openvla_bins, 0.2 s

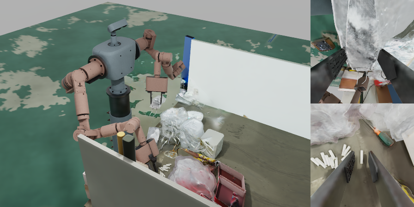R -8 402 1613, 33 92 21, -72 39 -57, 28. L 5 -5 1919, -4 96 28, 99 7 -10, 60. Camera 1294, 0 -83 -56

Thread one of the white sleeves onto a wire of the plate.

130 135 132 128 128 128 70 128 128 128 128 128 128 63
